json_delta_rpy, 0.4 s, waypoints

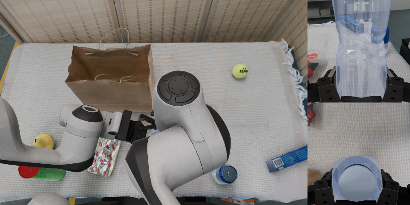R 292 -66 243, 2 -3 -100, -99 17 -2, 52. L 301 -34 138, -16 -93 -33, -98 17 -2, 54. Camera 134 -19 866, 39 1 -92, 1 -100 -1

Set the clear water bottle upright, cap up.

{"right": {"position": {"x": 6.5, "y": -1.9, "z": 2.8}, "rotation": {"roll": -2.9, "pitch": 1.6, "yaw": 1.0}, "grip": 0.14}, "left": {"position": {"x": 2.4, "y": -6.6, "z": 4.9}, "rotation": {"roll": -3.8, "pitch": 2.2, "yaw": 0.8}, "grip": 0.99}}
